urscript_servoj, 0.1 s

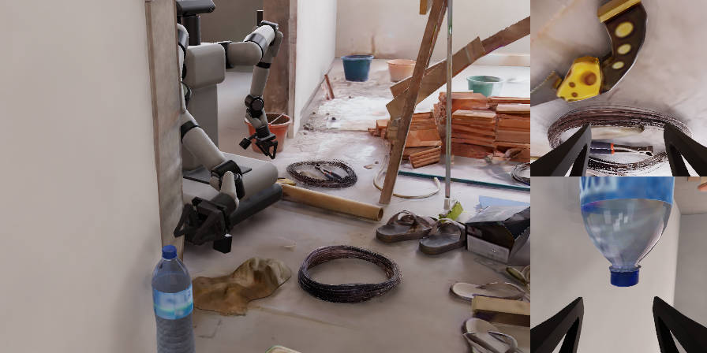R joints -50 39 -60 -44 -81 30 -77, 479 -621 317, -8 -96 -27, 100 -9 0, 55. L joints -9 107 -95 -109 -52 27 10, -11 469 121, 20 20 -96, -83 55 -6, 59. Camera 1239 -1474 866, -52 79 -34, 84 55 0
servoj([-0.8673, 0.6812, -1.0450, -0.7641, -1.4139, 0.5210, -1.3409]) # right
rq_move(100) # right
servoj([-0.1568, 1.8642, -1.6589, -1.9013, -0.8997, 0.4686, 0.1692]) # left
rq_move(88) # left

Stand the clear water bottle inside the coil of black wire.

servoj([-0.8108, 0.6514, -0.8975, -0.7143, -1.5623, 0.4886, -1.3030]) # right
rq_move(96) # right
rq_move(85) # left
